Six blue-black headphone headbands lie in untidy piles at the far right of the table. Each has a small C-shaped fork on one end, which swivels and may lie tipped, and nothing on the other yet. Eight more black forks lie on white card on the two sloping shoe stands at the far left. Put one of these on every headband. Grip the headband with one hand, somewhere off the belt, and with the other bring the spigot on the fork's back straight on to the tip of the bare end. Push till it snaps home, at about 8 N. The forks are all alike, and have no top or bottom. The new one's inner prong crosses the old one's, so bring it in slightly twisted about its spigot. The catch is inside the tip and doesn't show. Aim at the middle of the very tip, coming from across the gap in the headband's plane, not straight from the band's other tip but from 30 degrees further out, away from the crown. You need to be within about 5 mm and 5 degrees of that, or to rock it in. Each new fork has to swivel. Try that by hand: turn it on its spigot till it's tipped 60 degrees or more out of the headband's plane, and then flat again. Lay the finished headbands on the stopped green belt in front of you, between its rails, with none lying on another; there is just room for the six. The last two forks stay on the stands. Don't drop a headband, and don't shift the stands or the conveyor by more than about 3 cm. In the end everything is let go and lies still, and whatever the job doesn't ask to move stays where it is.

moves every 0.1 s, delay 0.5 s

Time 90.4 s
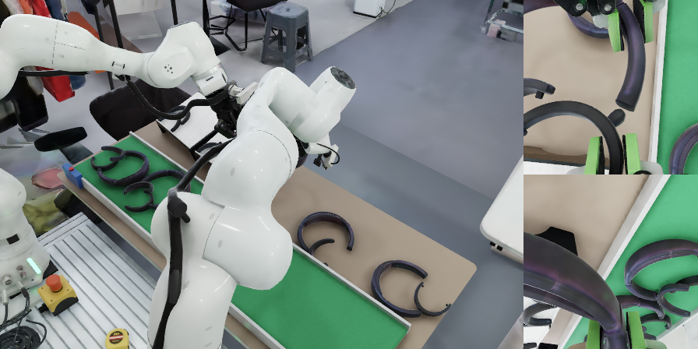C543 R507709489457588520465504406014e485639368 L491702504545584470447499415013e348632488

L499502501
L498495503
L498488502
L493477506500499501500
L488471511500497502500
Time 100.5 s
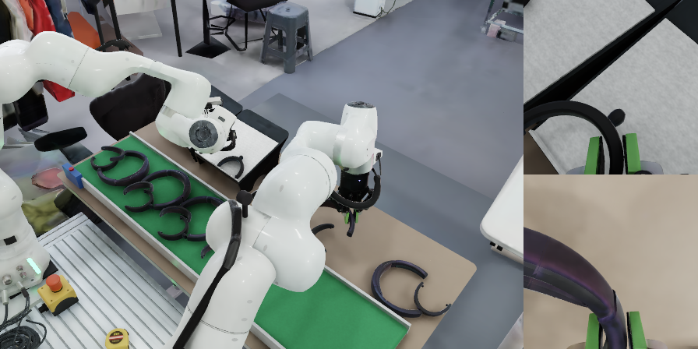C543 R563746473502598480600499506015e501663385 L466727542502566575598485511013e355636490

R462484508505538503490 L498478484488525511490
R462483508504539505490 L498487485488527510490
R462483508503539506490 L498491485488529510490
R462483509501538507490 L498494485489530507490
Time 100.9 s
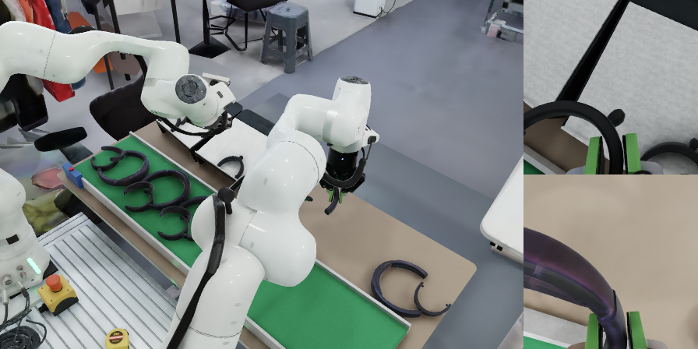C543 R550729477495599487594501466015e496655381 L465711536507579561598506480013e345630482

R462483509501538508490 L499494484489531506490
R462483509500538510490 L498494484490532504490
R462483508499538511490 L498494483490532502490
R464484508498535511490 L498493484491532500490
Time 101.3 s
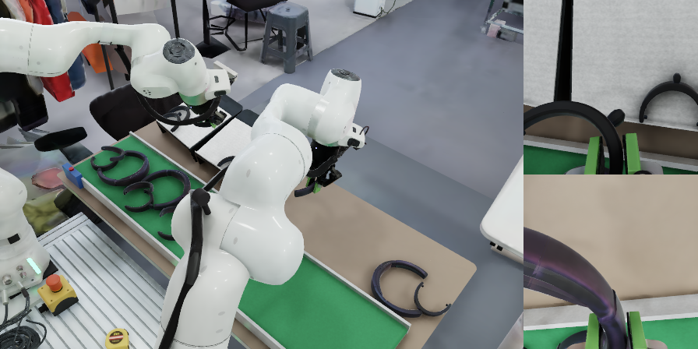C543 R534722481485599500558509419015e489646375 L465703529513590542580516442013e340628476

R465485509497533511490 L498494484491533499490
R475489506498524509490 L504497486491533497490
R484492504499515506490 L510500489492533494490
R494498501499507503490 L520505493493532493490
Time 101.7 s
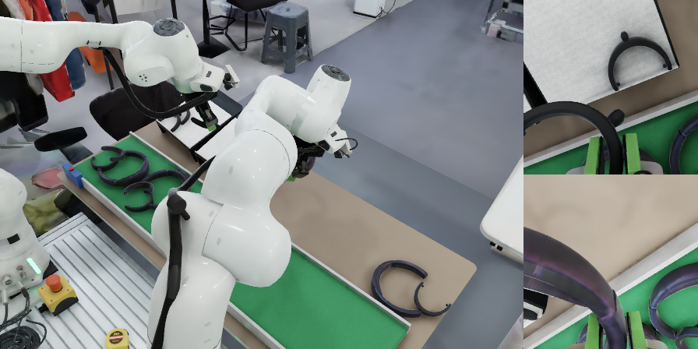C543 R518714485475596512502513401015e484640369 L464700522520596520542510410013e337627473

R497500501 L525507494493529492490
L530506494495521493490
L531504493497515494490
L531502489499509496490
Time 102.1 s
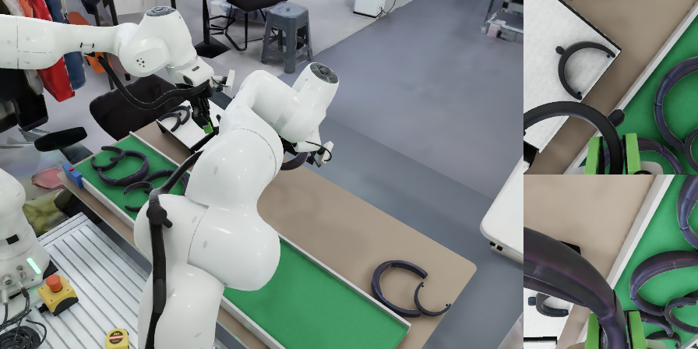C543 R505708488468592521459507409015e480636364 L465699515526596496493498400013e337627474

L530502490499505498490
L521502494
L515501496500501500490
L505499500
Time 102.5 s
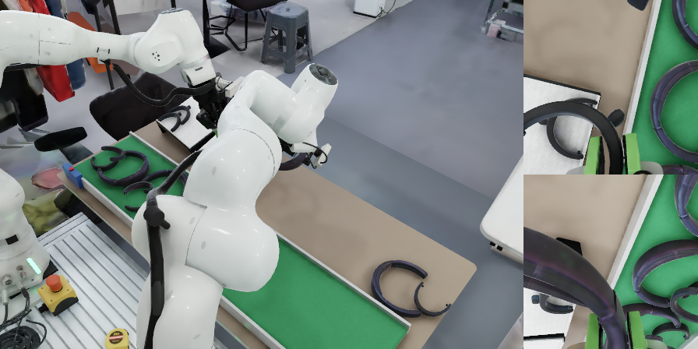C543 R504708488467592522455505411015e479635363 L476702512531592477456493411013e343630483

L502499501
hold
hold
hold
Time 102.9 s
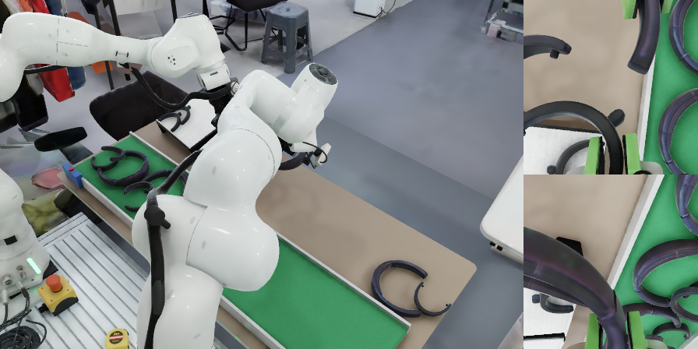C543 R504708488467592522455505411015e479635364 L486703508532591473449493414013e350634489

L503498498499501500490
L505497496498501501490
L507497493497501501490
L508497492497501501490
L505498490
L502499490
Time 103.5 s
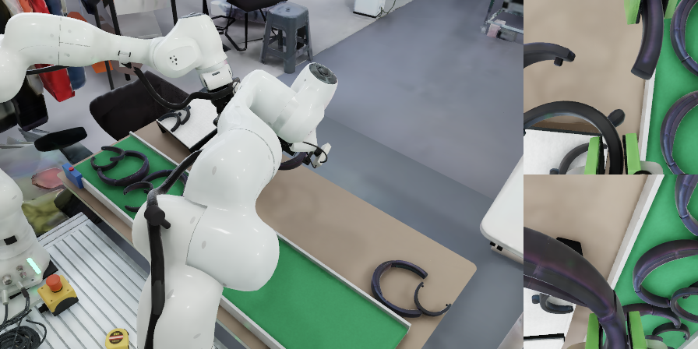C543 R504708488467592522456505411015e479636364 L487703508532591473449493414013e351634490

R501500503500501500490 L500501491
R501500507499502500490 L500501491
R501499510499504501490 L500501489
R500498513500505501490 L500500488
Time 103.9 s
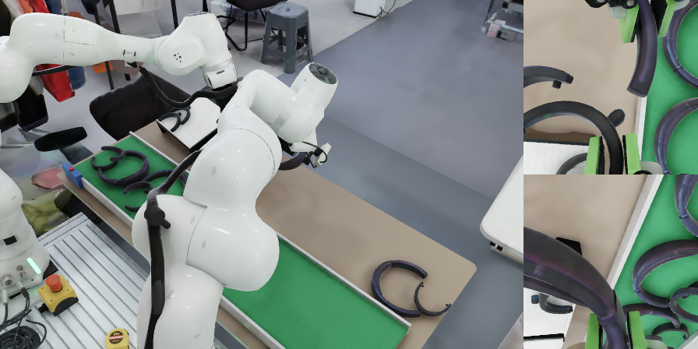C543 R504708488467592522456505411015e479636364 L489702505530590470448489415013e354636492

R500498511501503500490 L499500487
R500499509 L499500488
R500499509 L499501488
R501499509 L500500488
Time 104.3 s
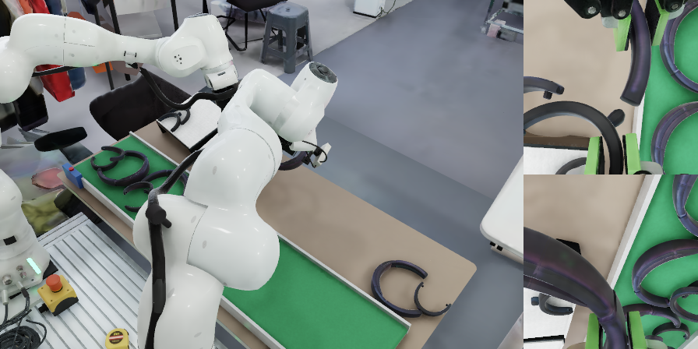C543 R504708488467592520454503411015e479636364 L490702504531590470448490415013e354636491

R501498509 L500500488
R501498508 L500500488
R500498508 L500500488
R500498508 L500500488
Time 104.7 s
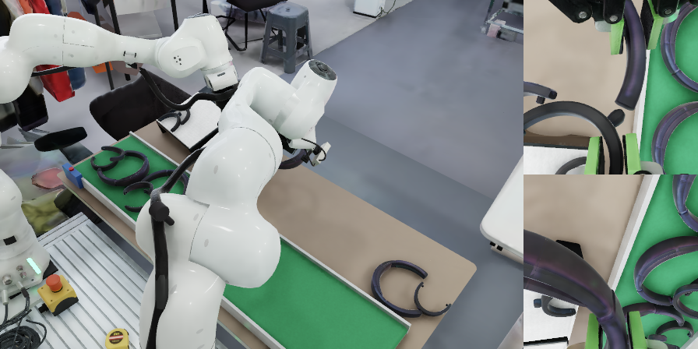C543 R504708489467592520453502412015e480637366 L490702504531591471448490415013e354635491

R500499506 L500500490
R500499504 L500500493
R500499503501501500490 L500500495
R500500501 L500499498499501500490
R500500500500500500490 L500499500
R500501498 L500499502500500500490
R500501498 L500499502
R500501498 L500499502
R500501498 L500499502
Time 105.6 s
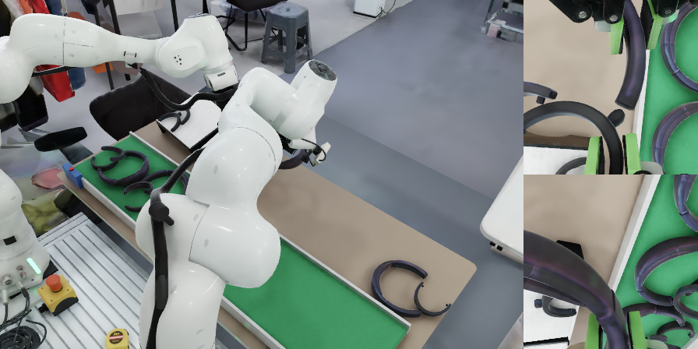C543 R504708489467592520453502412015e480637366 L490702504531591471448490415013e354636491

R500501498 L500499502
R500501498
R501501498
R501501498
R501501498
R501501498
R500502498500498505490 L500500501501500495490
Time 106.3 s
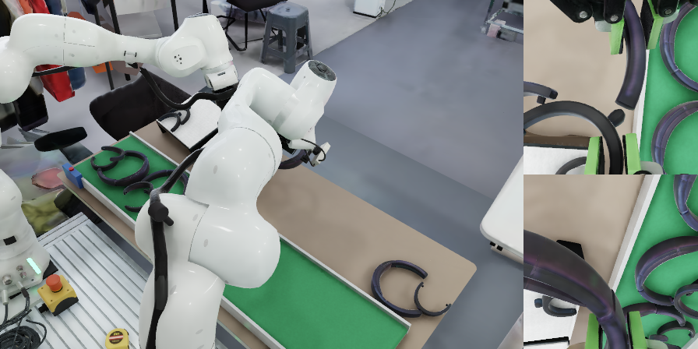C543 R504708489467592520452502412015e480637366 L490702504530591470448490415013e354636491

R499504499499498509490 L500501501501500490490
R498505501499498514490 L499502500501500485490
R497506502499497516490 L499503500501501484490
R497506502500497518490 L500502499500501482490
R497506501499497519490 L501502498500501481490
R495506502499498519490 L499502499500501480490
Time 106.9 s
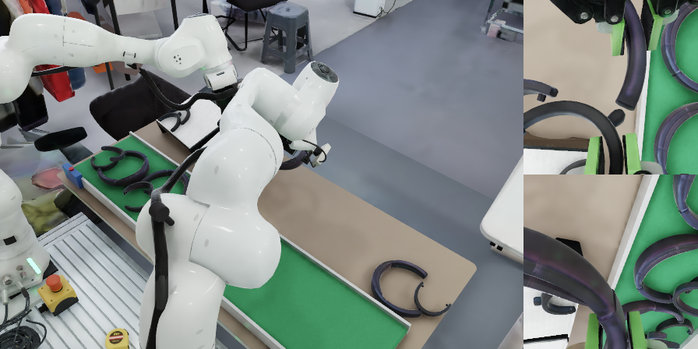C543 R504708489463591520453501412015e481637366 L490702504534589470447492416013e352635490

R494505502500497520490 L499501499500501480490
R495505502500498518490 L501501499500501481490
R496504502500498517490 L501501499501501482490
R497503502500498513490 L501500499500501485490
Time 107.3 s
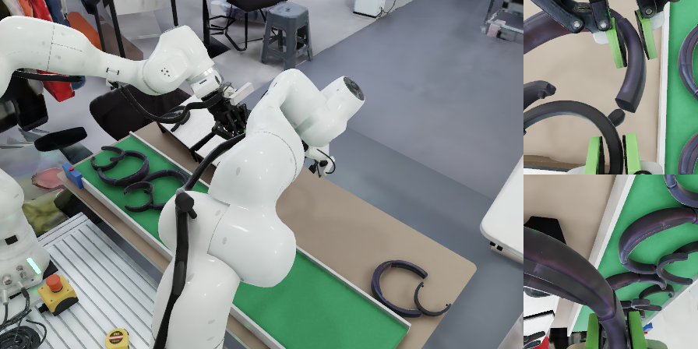C543 R503710489442579518457489411015e487643371 L490703504553579470445506417013e346631484

R496502502500498511490 L500499499500500488490
R498501502500499506490 L500499499500500494490
hold
L500498499
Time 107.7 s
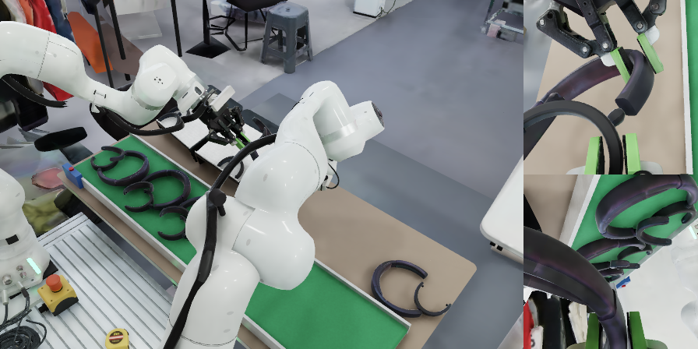C543 R501713490422560516464477410015e496651377 L490704504572562468446521418013e342629480

L500498499
hold
hold
hold
